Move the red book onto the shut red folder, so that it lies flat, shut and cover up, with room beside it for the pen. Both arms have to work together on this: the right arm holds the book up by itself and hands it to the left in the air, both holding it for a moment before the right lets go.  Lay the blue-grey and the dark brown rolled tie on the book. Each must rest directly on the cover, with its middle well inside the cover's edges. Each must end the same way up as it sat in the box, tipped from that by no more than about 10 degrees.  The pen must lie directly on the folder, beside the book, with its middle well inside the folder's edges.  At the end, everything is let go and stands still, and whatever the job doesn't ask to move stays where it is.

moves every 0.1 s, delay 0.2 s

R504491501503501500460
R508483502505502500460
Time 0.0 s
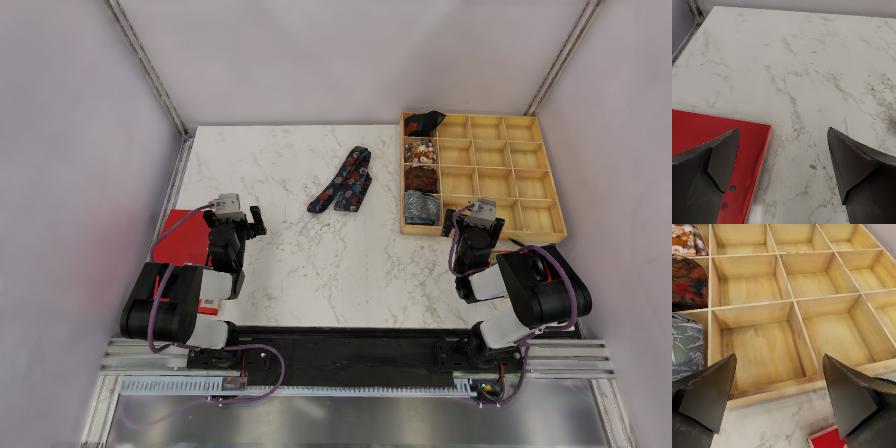C560 R586720382532516593595492469085 L430717388492516598600496508085

R512476503506502498460
R515471504505501496483
R517473505500498491488
R517477507495495487500
R516481509489491484500
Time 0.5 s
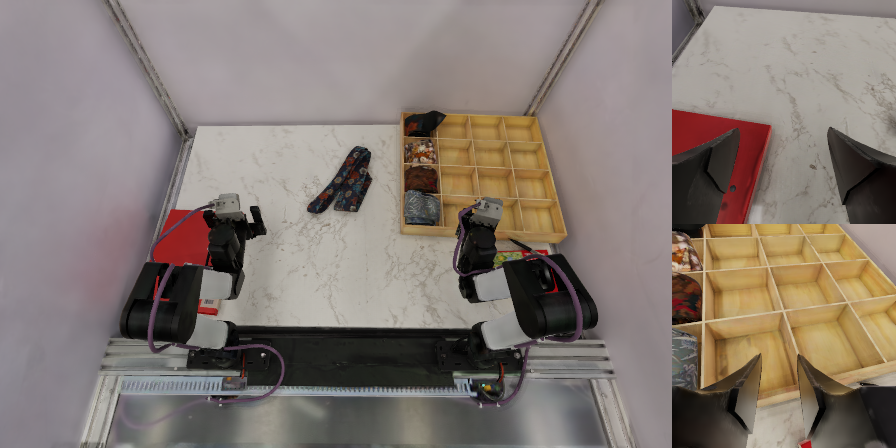C560 R590716382534513593594492466033 L430717388492516598600496508085

R515485510485488482500
R513492507480485483500
R512499504477484484500
R511504501475483487500
R510507499474482490500
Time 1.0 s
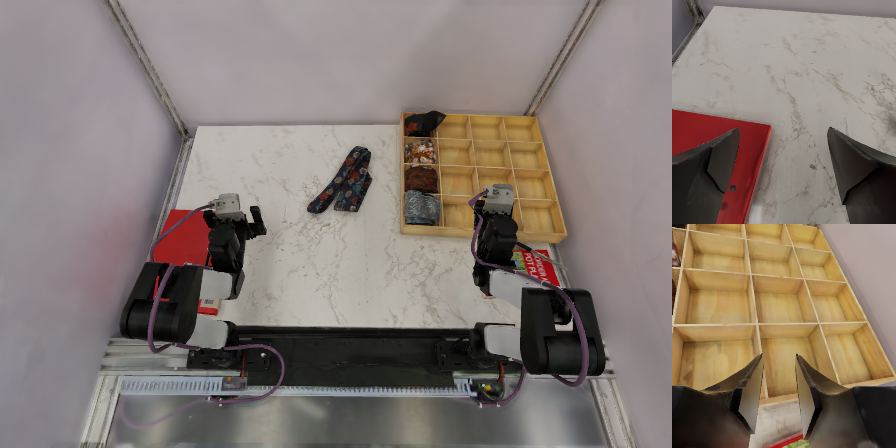C560 R598709383530519593593473475031 L430717388492516598600496508085

R511508496473482493500
R512507493473482495500
R512507490473482496500
R512509487472482496500
R512513484471481497500
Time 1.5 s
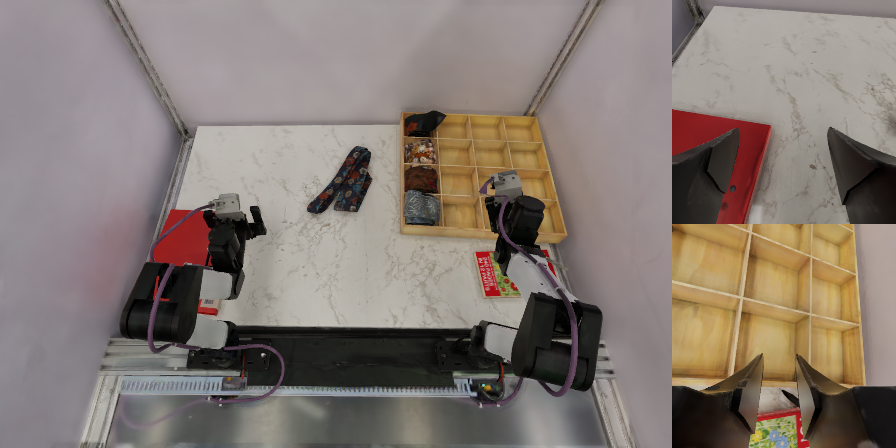C560 R606711383519544588592461500031 L430717388492516598600496508085

R512515481471482498500
R513513479471482498500
R512512478472483498500
R513511478472483499500
R514511477472484499500
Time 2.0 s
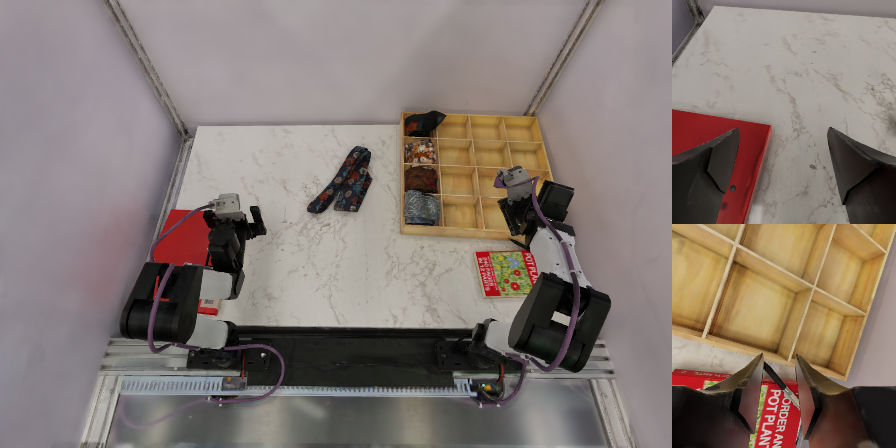C560 R613714378508570571589463527031 L430717388492516598600496508085

R515511476472483499500
R515510475472483499500
R515509473472482498500
R516509471472482498500
R511505476479486498500
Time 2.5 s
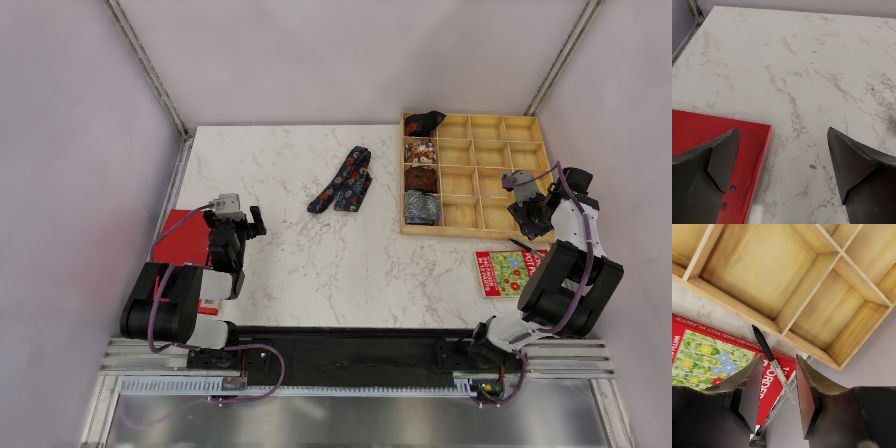C560 R620718373499589546582475551031 L430717388492516598600496508085

R510505475481487498500
R508503476483488498500
R510502478483489497500
R508501484487492498500
R507501484488493498500
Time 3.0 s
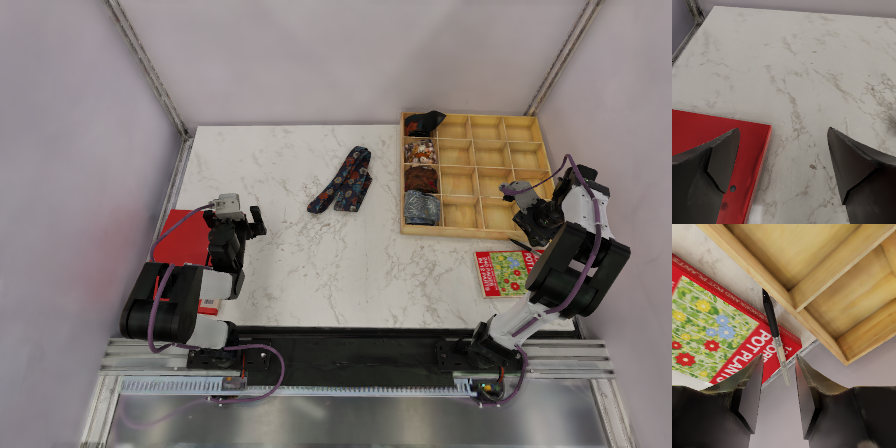C560 R624722366495597524572487568031 L430717388492516598600496508085

R506499486489494498500
R507499487489494498500
R507500487489494498500
R506500486489493499500
R506499486490494499500
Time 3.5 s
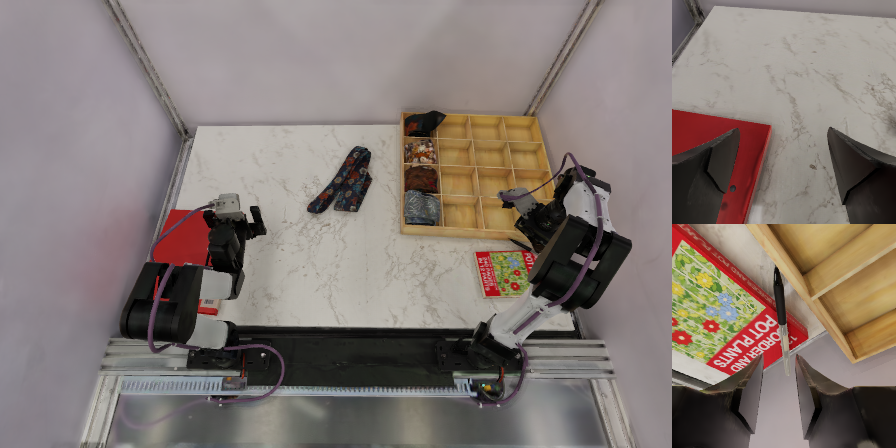C560 R626723362496599512567494574031 L430717388492516598600496508085

R504498489492495499500
R504497492494497499500
R502497494495498500500
R502496495496499500500
R501497495497499501500
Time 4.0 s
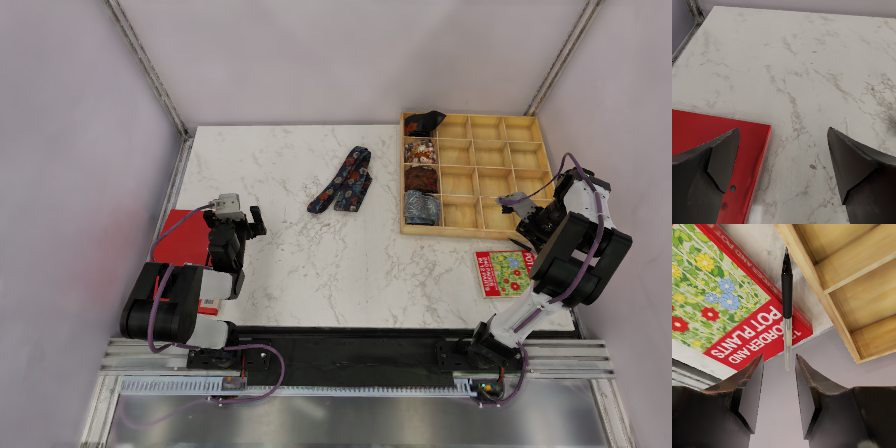C560 R627724360497600505563498578031 L430717388492516598600496508085

R501496496497499501500
R501497496
R500498497
R500500497
hold
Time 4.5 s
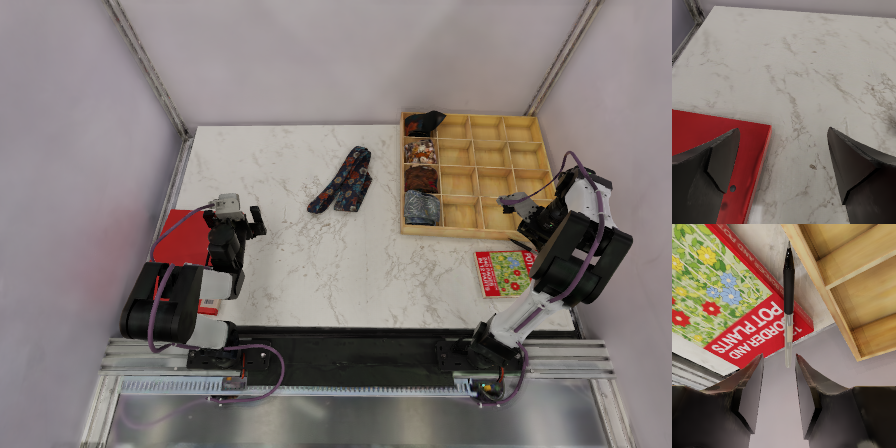C560 R628724360497600503562499578031 L430717388492516598600496508085

hold
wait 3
R504506503501499499500
R508512504501498499500
R510518505
R511523504501497499500
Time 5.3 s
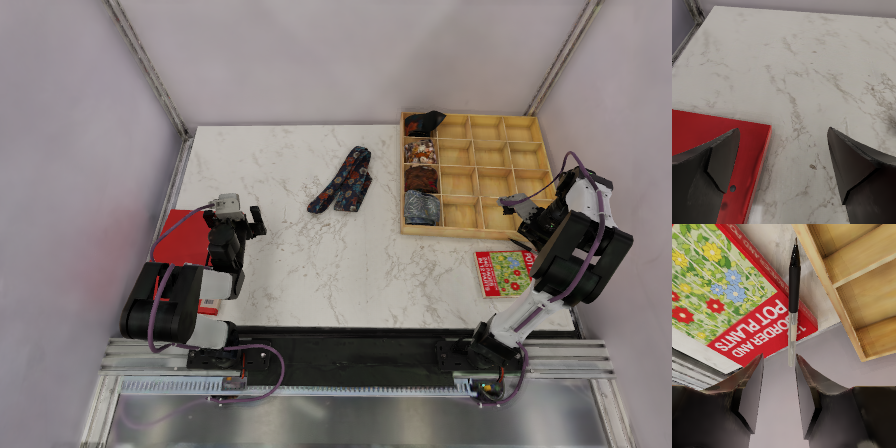C560 R628724359496600501562501579031 L430717388492516598600496508085

R508524504
R505524502
R501522500
R500521499
R499515499500500500469
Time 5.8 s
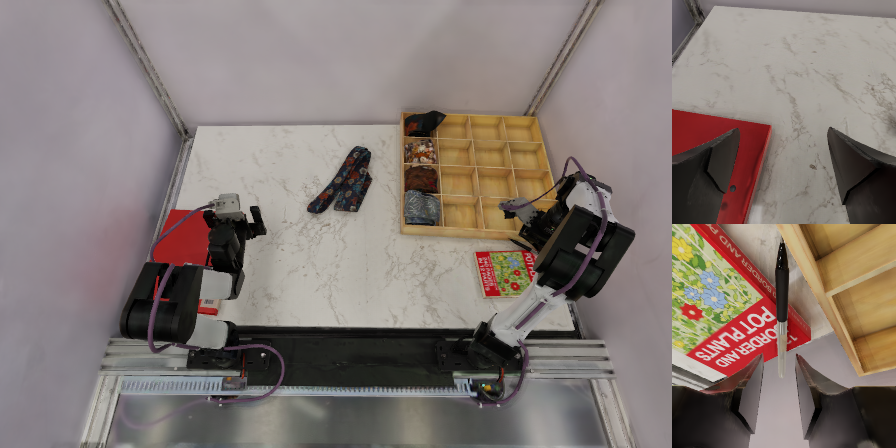C560 R631730360496600502560501580031 L430717388492516598600496508085

R499512499500500500469
R498509498500500500479
R498507497
R497507497
R497507496
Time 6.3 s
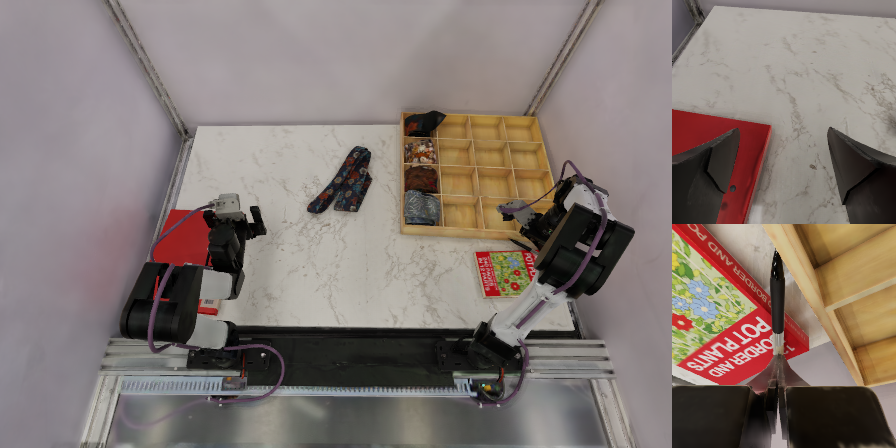C560 R632733360497600502560500580000 L430717388492516598600496508085

R496495494
R495485492
R493473491
R493462491
R492450492
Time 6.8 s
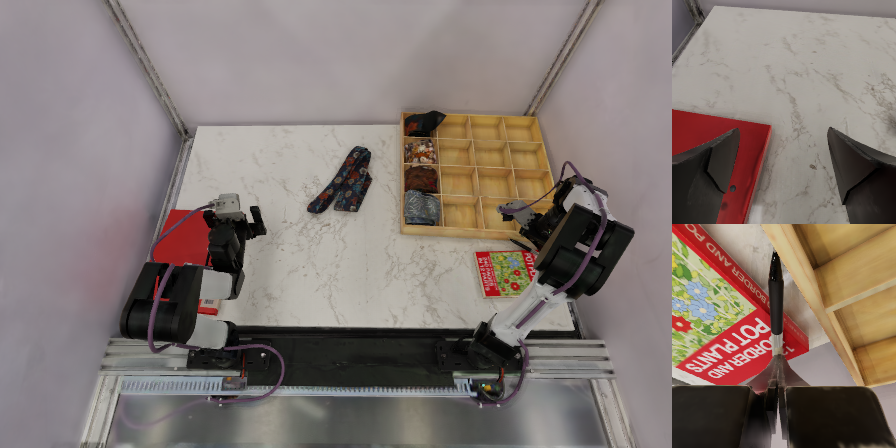C560 R631733360497600502560500580000 L430717388492516598600496508085

R493442496
R495453498
R495468497
R495481496
R496486498
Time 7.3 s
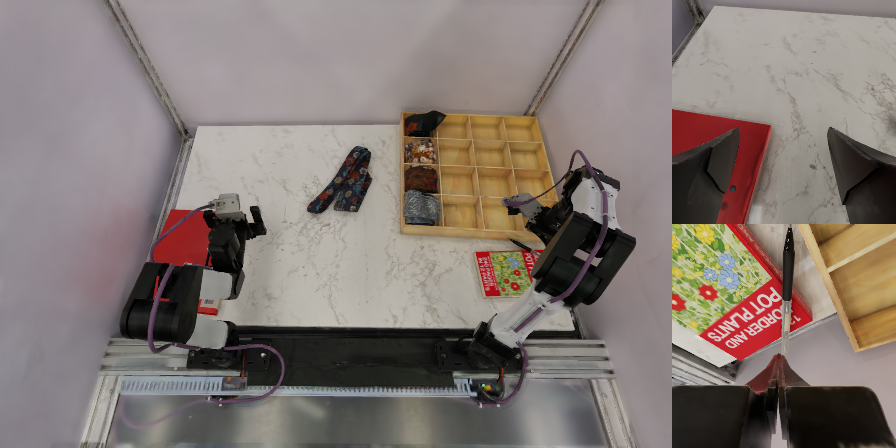C560 R630721358497600502560500580000 L430717388492516598600496508085

R498486500
R499486502
R499487502
R499489502
R498493501
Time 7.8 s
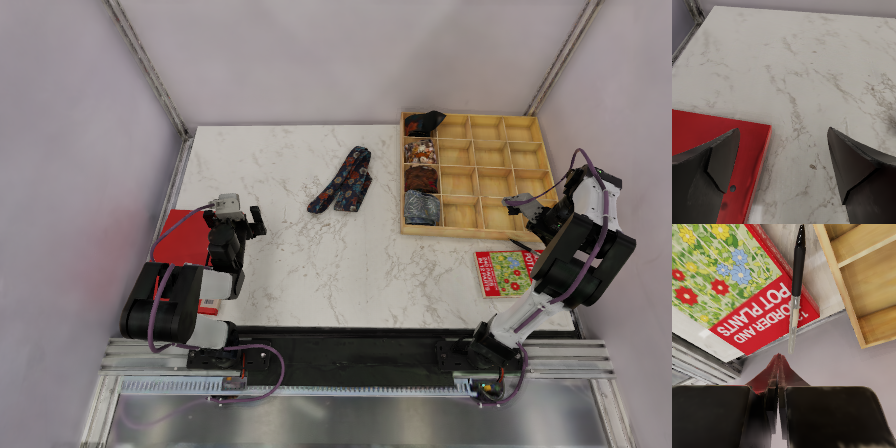C560 R629719357496600500560502580000 L430717388492516598600496508085

R498497501
R499501502
R499502502
R499502502
R499502502
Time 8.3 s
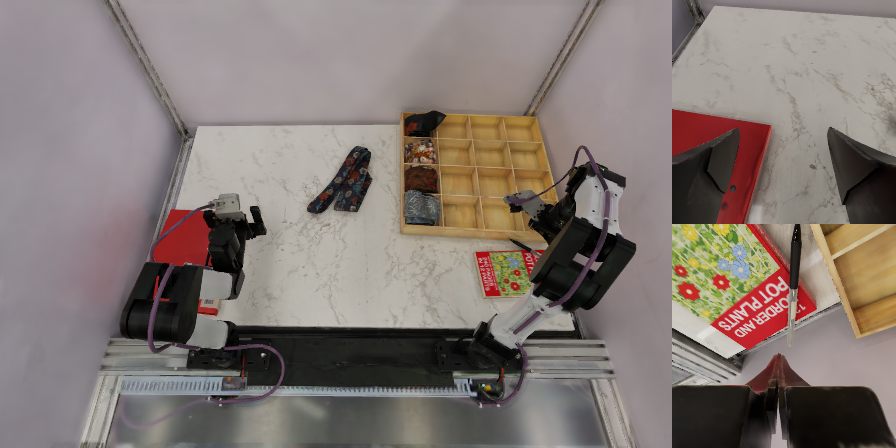C560 R629717357497600502560500580000 L430717388492516598600496508085

R500502502
R500502502
R500502501
R500502501
R500502501
R502511503500500501532
R504520505500500501532
R505528506499500501527
R506535506
R505538503
R503536500
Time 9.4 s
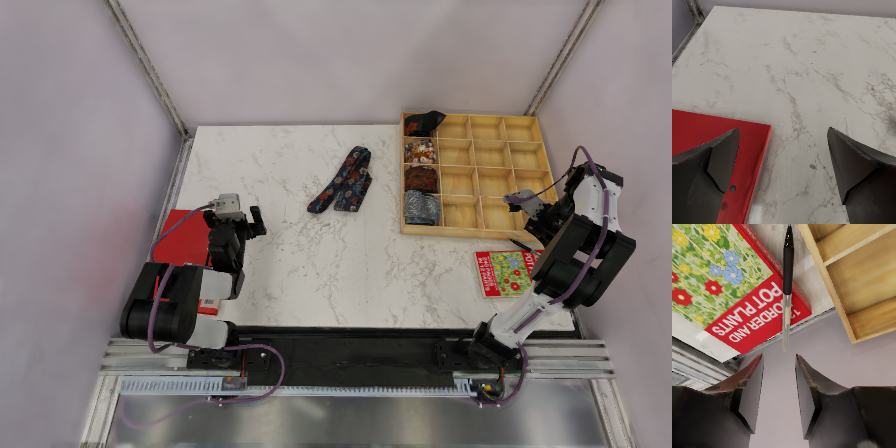C560 R630720359497600503560500580031 L430717388492516598600496508085

R503529499
R502525498
R502522497
R501522495
R500521494
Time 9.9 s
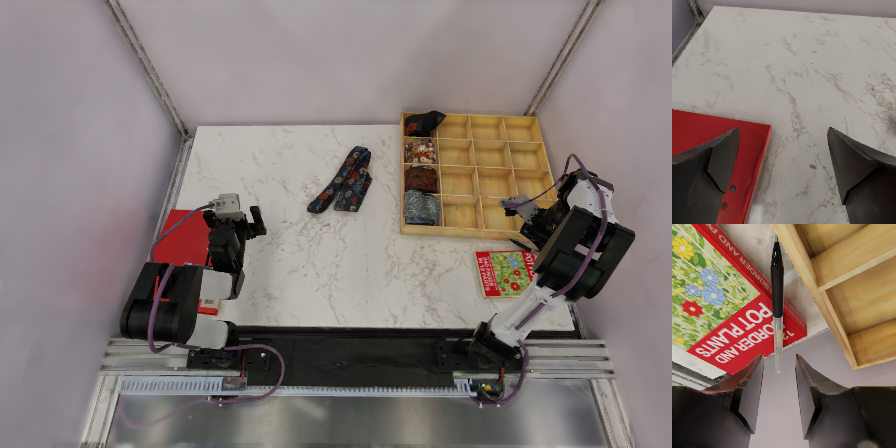C560 R631728361497600503560500580031 L430717388492516598600496508085

R500521494
R500521493
R500520493
R500517493
R500514493
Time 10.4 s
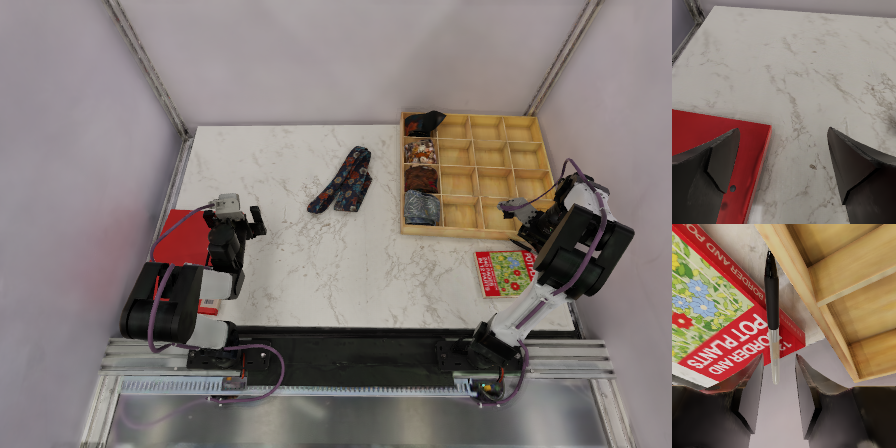C560 R632732361497600503560499580031 L430717388492516598600496508085

R499512492
R499511491
R498511491497500501500
R499509491
R500506495
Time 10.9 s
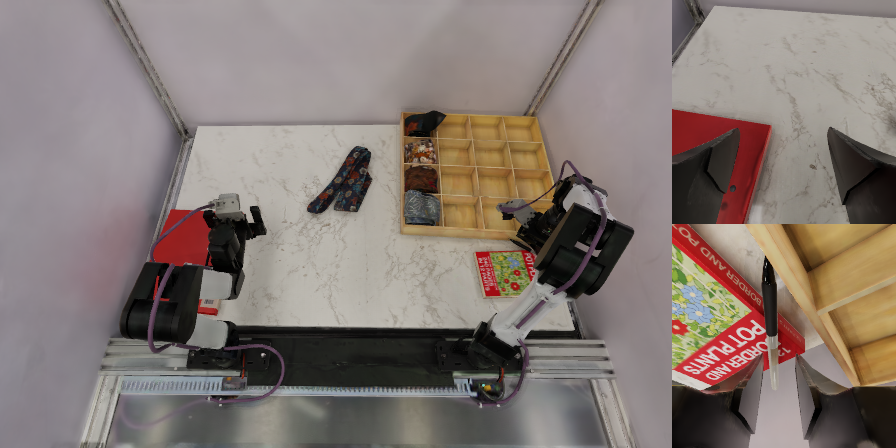C560 R631733361497600503560499580031 L430717388492516598600496508085

R502502498
hold
hold
hold
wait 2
R501501499500500500469
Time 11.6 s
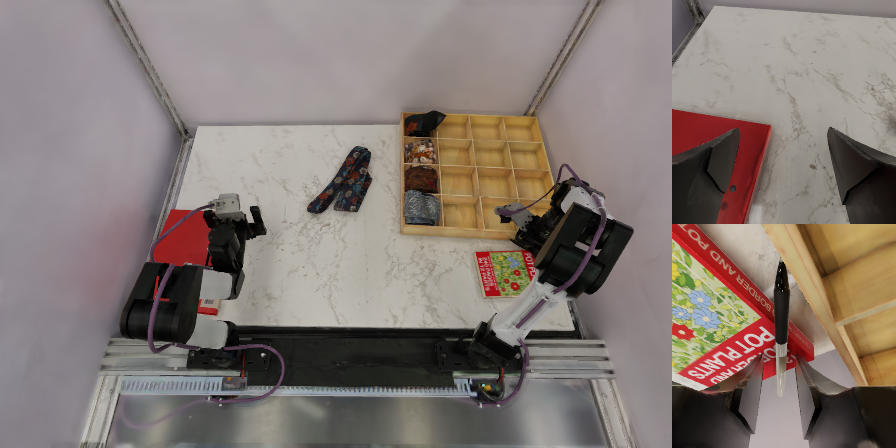C560 R631735360496600501560501580031 L430717388492516598600496508085

R501501499500500500469
R500500498500500501479
R498500497499501501492
R498500496499501501492
R498500496499501501492
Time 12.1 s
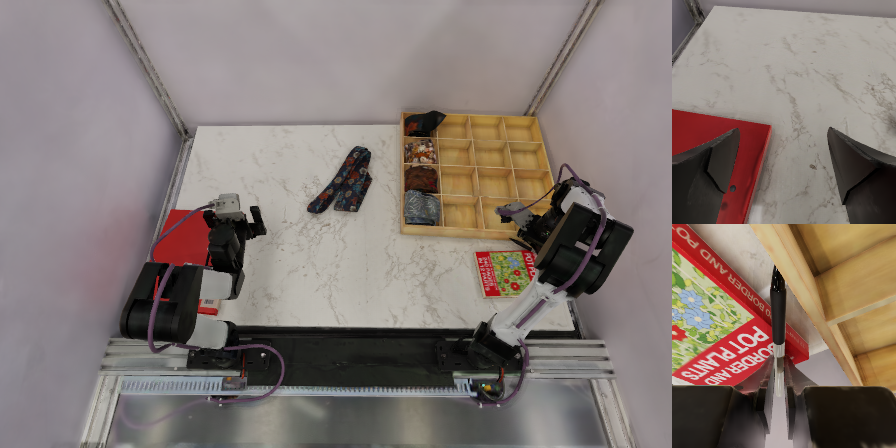C560 R632735361497600503560499580008 L430717388492516598600496508085

R497489494
R496477492
R492465490
R489453491
R485445496503505499492
R481443499504509498492
R471450496504517498492
R461458494503521499492
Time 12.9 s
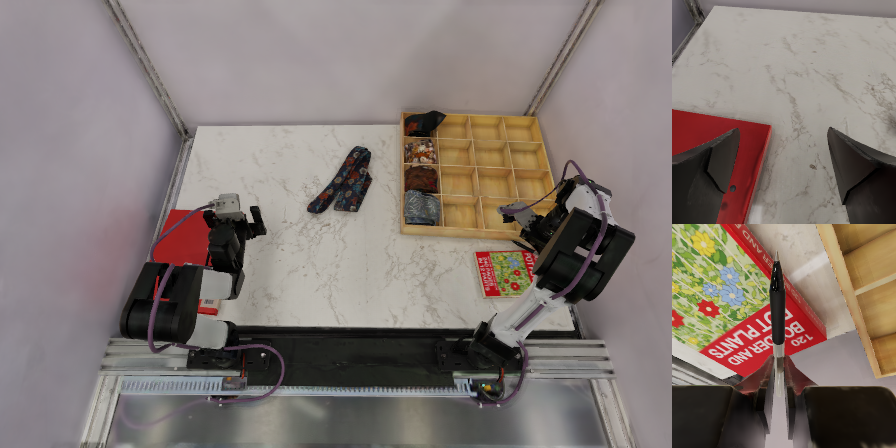C560 R629728356495600499561503579008 L430717388492516598600496508085

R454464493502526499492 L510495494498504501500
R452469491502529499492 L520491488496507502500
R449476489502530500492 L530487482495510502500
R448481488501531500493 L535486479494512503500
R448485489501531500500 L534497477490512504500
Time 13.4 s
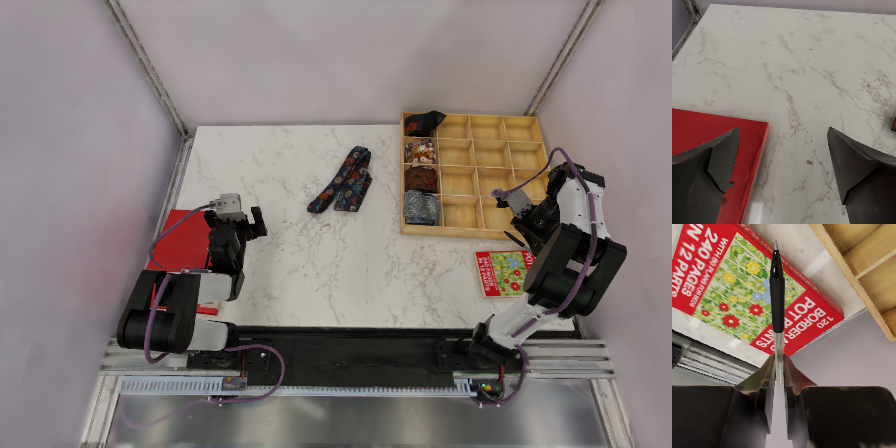C560 R617716355497600502578501563004 L433714387496517598600496505085

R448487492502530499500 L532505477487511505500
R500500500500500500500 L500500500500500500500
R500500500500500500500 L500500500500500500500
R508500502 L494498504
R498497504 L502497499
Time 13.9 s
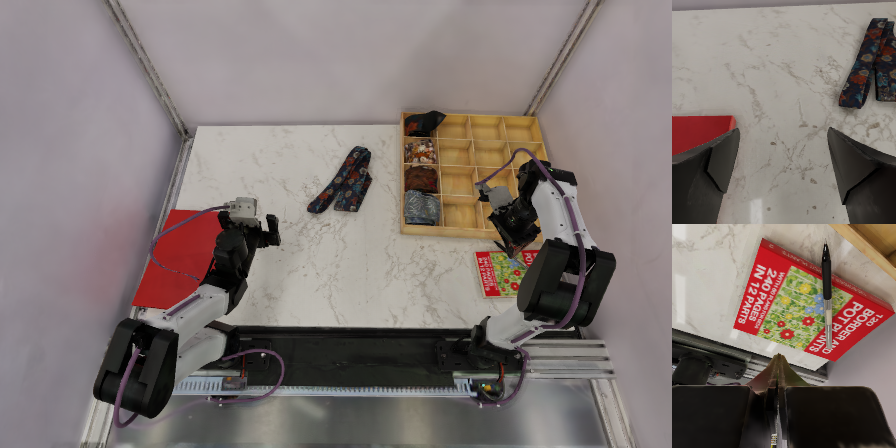C560 R603715352497600500590503544000 L444710380509520598600497491085

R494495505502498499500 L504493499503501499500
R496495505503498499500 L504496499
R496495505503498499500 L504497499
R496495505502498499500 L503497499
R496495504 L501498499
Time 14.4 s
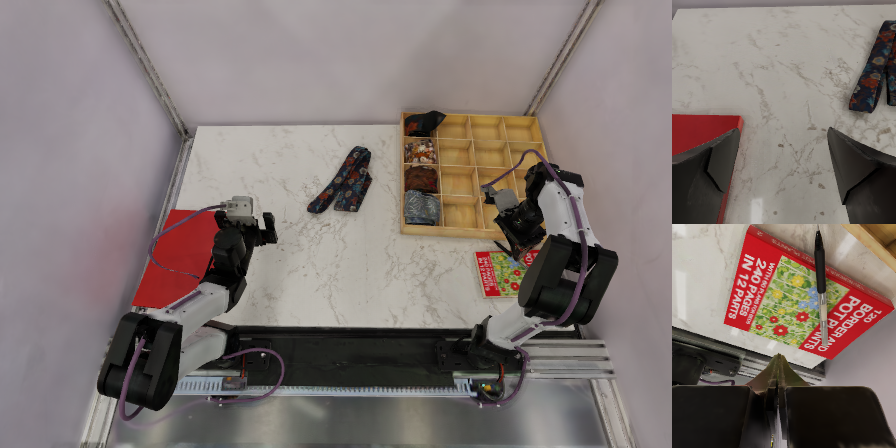C560 R605715351497600499590504544000 L442711381507520598600497493085

R498495503
R500495503
R501495503
R501495503 L500498501
R501495503
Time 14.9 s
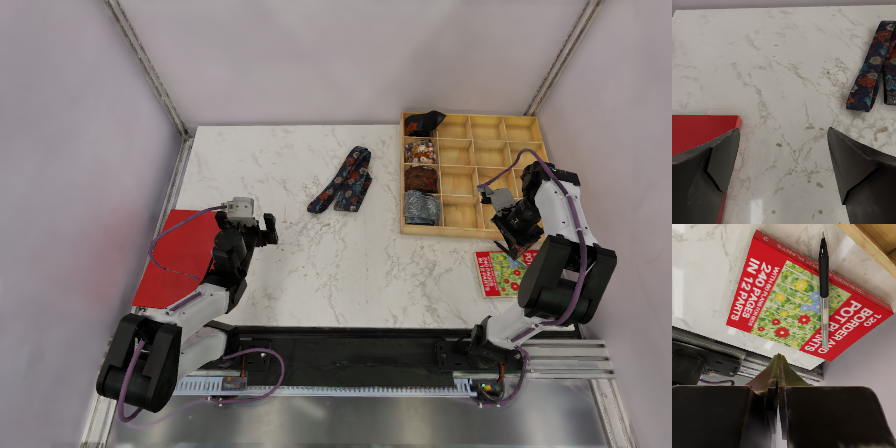C560 R604715352497600499589504546000 L443711380508520598600497493085

R501496503
R501497503
hold
hold
hold
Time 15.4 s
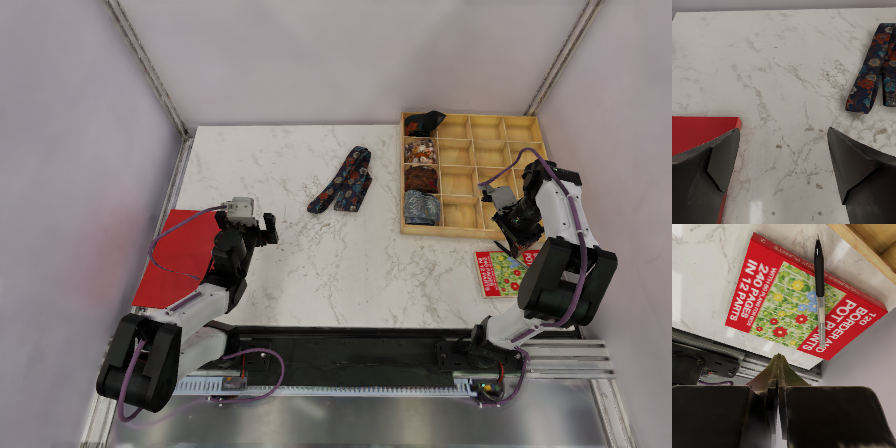C560 R604714353497600501589502546000 L443710380508519598600497493085

hold
R513503501499493499540
R525505503499485497540
R537507504498478496539
R545509504496473495508
R548512506495471495500
